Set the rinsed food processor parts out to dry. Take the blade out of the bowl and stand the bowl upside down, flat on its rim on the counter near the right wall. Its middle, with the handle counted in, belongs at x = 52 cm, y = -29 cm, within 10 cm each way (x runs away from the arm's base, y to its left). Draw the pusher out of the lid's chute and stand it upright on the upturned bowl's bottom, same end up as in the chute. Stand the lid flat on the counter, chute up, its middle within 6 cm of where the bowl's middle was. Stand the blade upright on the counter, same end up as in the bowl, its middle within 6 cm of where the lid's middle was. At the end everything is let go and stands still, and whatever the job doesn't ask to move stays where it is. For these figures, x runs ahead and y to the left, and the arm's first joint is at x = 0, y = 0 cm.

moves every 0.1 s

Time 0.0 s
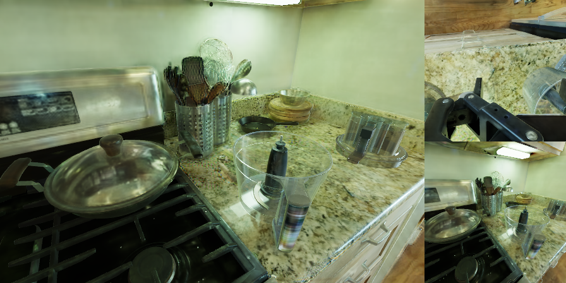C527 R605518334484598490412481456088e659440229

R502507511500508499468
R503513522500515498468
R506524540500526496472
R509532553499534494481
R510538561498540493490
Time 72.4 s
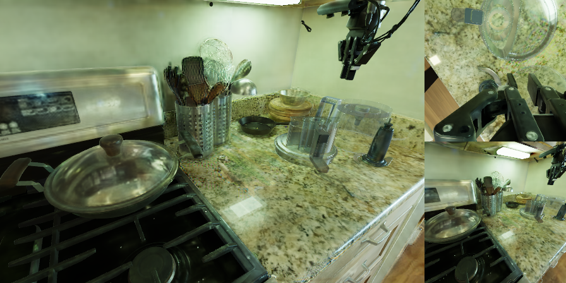C527 R593529400496600499496501600025e628431290

R449551499501512500520
R455547500501511500512
R472531502501508500500
R486517504502505500500
R495507505502503500500
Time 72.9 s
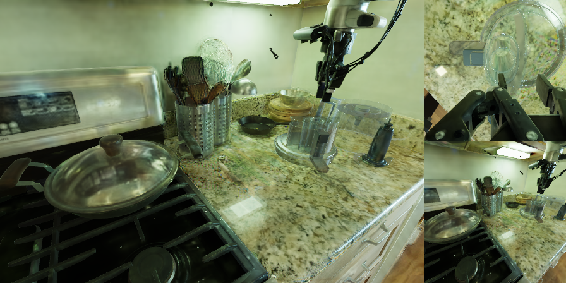C527 R580542398496600498506502600041e624434296

R498502506502502501500
R498501505
R498501505
R499502504
R499502502
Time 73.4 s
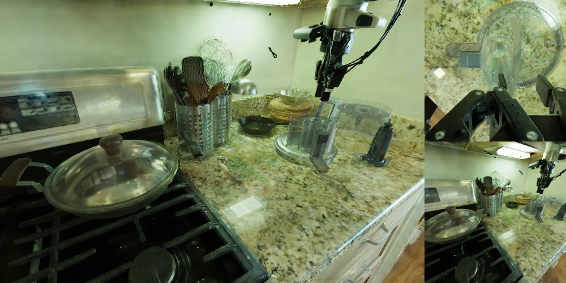C527 R580542399495600500507500600041e624434296

R500503501
R500503500
R500503500
R500502499
hold
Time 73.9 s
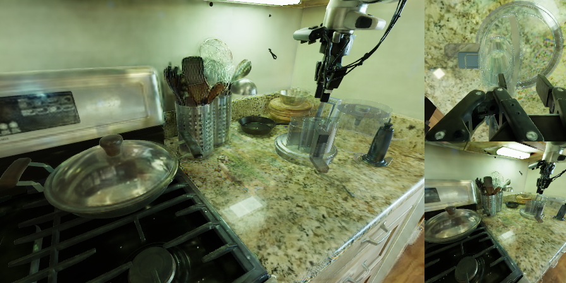C527 R580543400495600500508500600041e624434296

hold
hold
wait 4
R500513500
R500527501
R499536501
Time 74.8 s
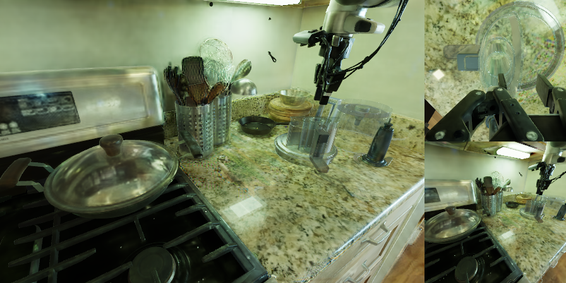C527 R580546399495600500508500600041e623434297

R499539501500500499500
R499528501
R499515501
R499504501
R499499501
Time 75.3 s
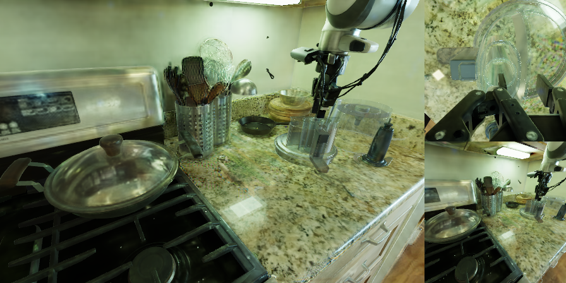C527 R580555399495600500508500600041e622436300

R499498501
R499498501
R499498501
R499498501
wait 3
R502499501
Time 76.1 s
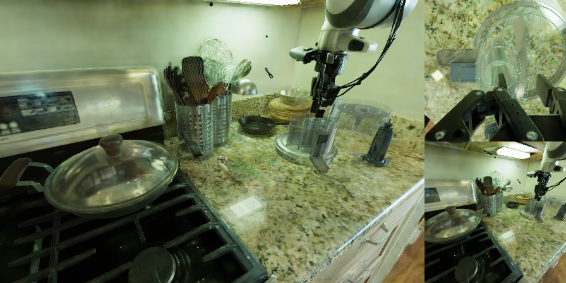C527 R579555400495600500508500600041e622436300

R502500501
R502500500
R502500500
R502500500
hold
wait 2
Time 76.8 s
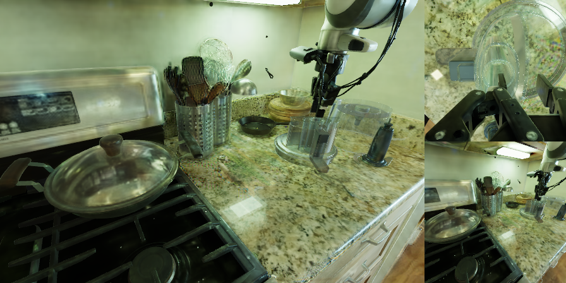C527 R579554400496600501508500600041e622436300

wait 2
R499504500499499500500
R497508500498497501500
R497512500498498501500
R496516500
R496517501
R496516502
R496514503
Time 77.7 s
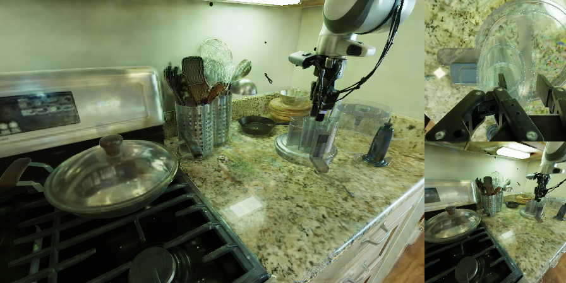C527 R579558399497600499508502600041e621437302

R496513504
R496510505
R496509505501498502500
R496507505501498502500
R496506505501498502500
R496506505501498502500
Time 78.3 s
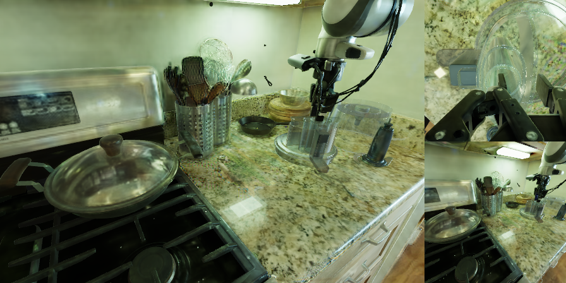C527 R579559399497600498507502600041e621437303

R496506505501498502500
R496506504
R497504503
R497502502
R498500501
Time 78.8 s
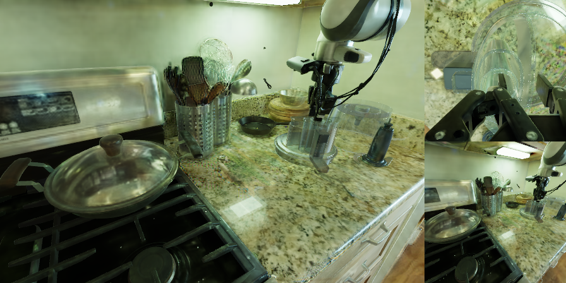C527 R578561400496600499506501600041e620438304

R499498500
R499498500
hold
hold
hold
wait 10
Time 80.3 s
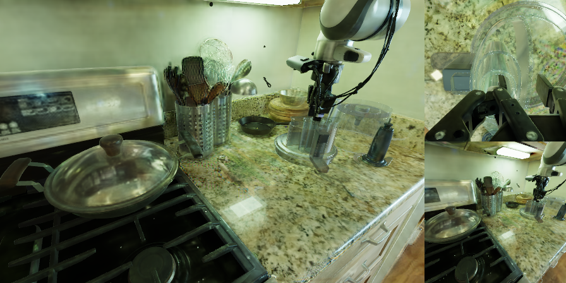C527 R578561400495600499506501600041e620438304

R501500498500500500460
R501500498500500500460
R501500498500500500463
R501500499500500500472
R501500499500500500473
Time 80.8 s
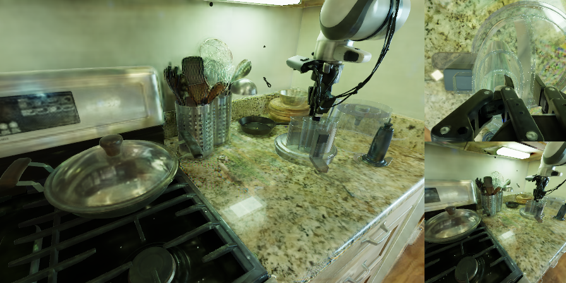C527 R578561400495600499506501600027e620438304

R501500499500500500473
R501500499500500500473
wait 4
R501490499
R501481499
R501467499
R500455499
R499442500
R499434502
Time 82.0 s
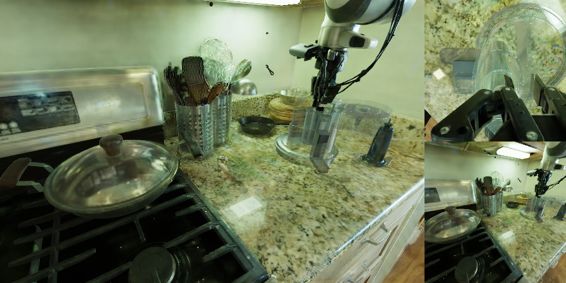C527 R578551399495600499506502600027e622436299

R499435503
R499439504
R499458504
R499475505
R499488506
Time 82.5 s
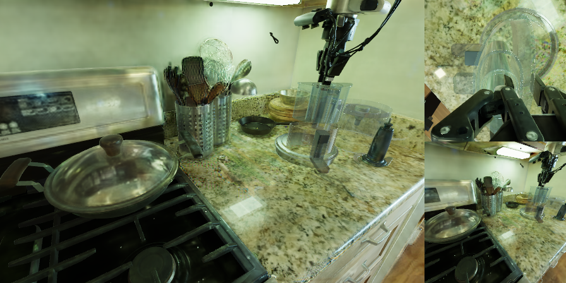C527 R578534398494600499505501600027e625433293

R499494506
R499495507
R499495507
R499495507
R499496507
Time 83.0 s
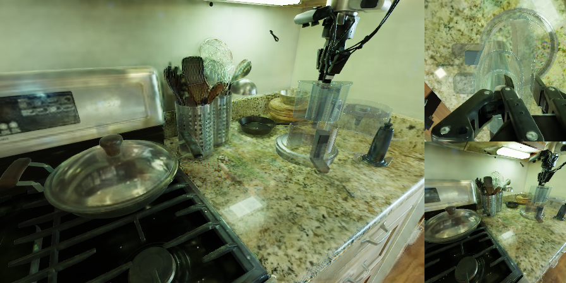C527 R578533399494600499505501600027e625433293

R499499506
R499501504
R499502502
hold
hold
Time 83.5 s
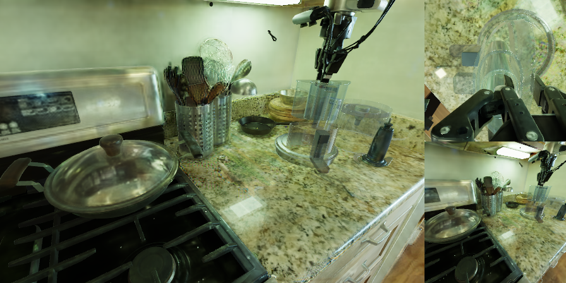C527 R578533400494600499506502600027e624433294

hold
R502499499
R502499499
R501499499
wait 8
R512495505500491500490
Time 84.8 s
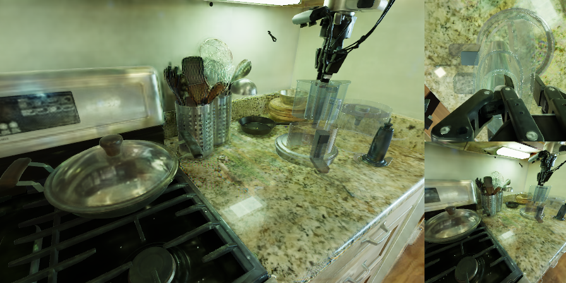C527 R578533400495600499505501600027e624433294

R524492512500482500490
R542487522500469500490
R555483532500460500490
R565484539500459501490
R569487544500460501490
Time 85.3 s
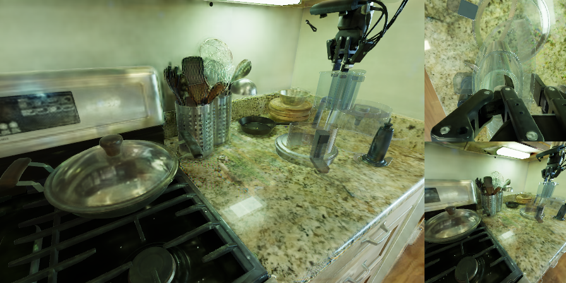C527 R595527408496600498468500595027e627434296

R569495547499467501490
R567501548499473501490
R564506549499478501490
R562508550499480501490
R551514544498483501490
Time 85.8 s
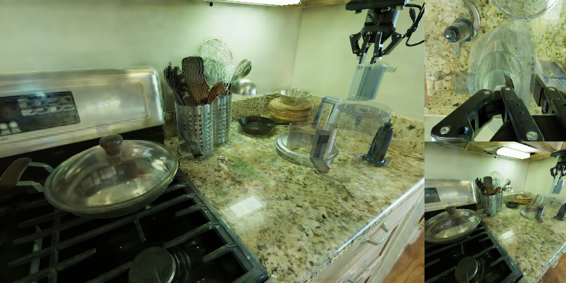C527 R622525422498600497442501581027e630437305

R540520538498486502490
R522526528499490502490
R509529520499494503490
R500526514500496503490
R497522512501497503490
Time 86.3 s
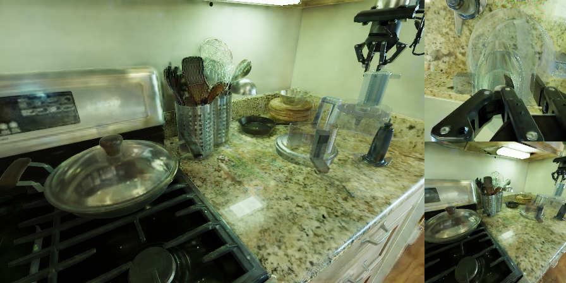C527 R631532428500600494435504576027e632442313

R497517512502497504490
R497514511502498504490
R497511510502498504490
R497509510502498503490
R497508509502498503490
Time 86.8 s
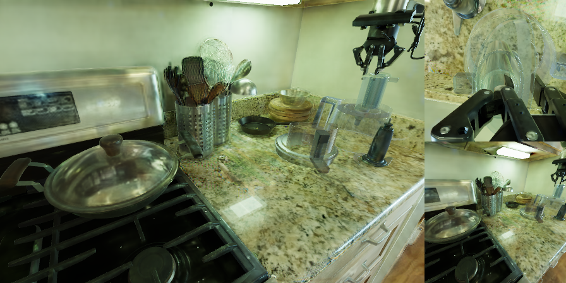C527 R631534428500600494435504576027e632443314

R497508509502498503490
R497508509502498503490
R498508508502498503490
R499506506
R501503503
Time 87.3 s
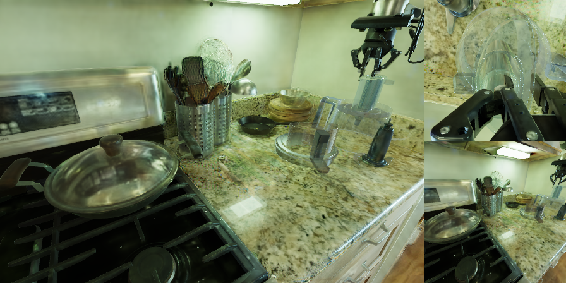C527 R630536430497600496433501575027e632444315

hold
hold
hold
hold
hold
R499500500499500500514
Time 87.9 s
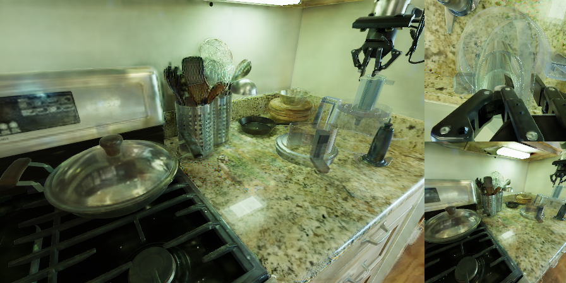C527 R630536430497600496433501574027e632444315

R499500500500500500514
R499500500500500500514
R499501500499501500507
hold
hold
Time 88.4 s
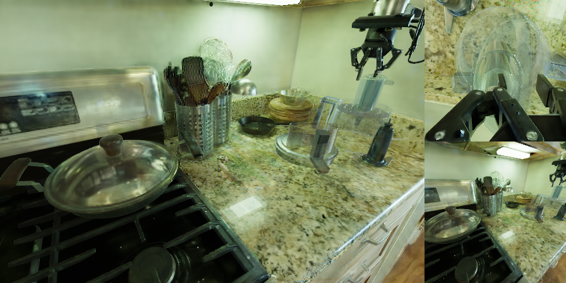C527 R630536431497600496433501574041e632444315

hold
hold
hold
R500499498
R500499498
R500488498
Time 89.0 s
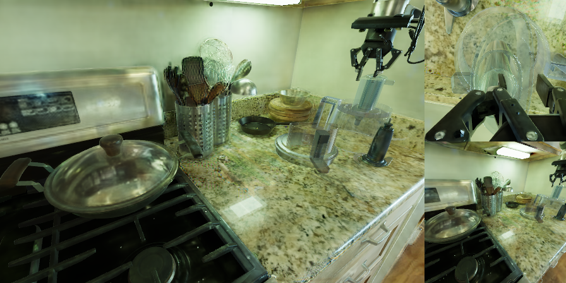C527 R630536431497600496434501575041e632444316

R501478499
R499467498
R497460496500502500500
R485467486500509501500
R473476476500514502500
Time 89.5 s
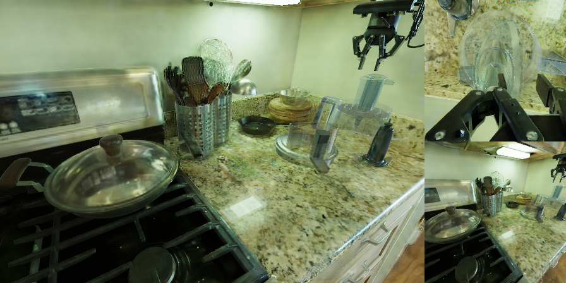C527 R628526431496600495437501578041e632443314

R455491462499522503500
R442502450499527504500
R435518444499530504495
R434528445500531504495
R438540448500531504500
